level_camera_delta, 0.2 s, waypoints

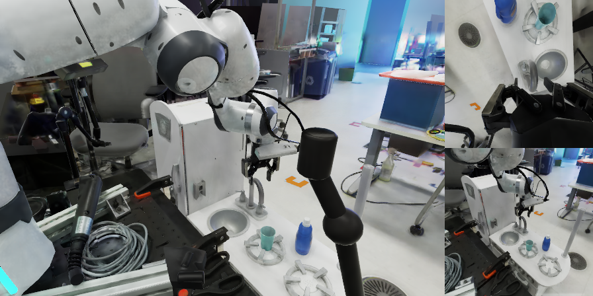R 139 516 825, 1 100 1, -94 1 -34, 70. Camera 677, 0 42 91, 100 0 0

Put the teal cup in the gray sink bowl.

R497485454499499501499
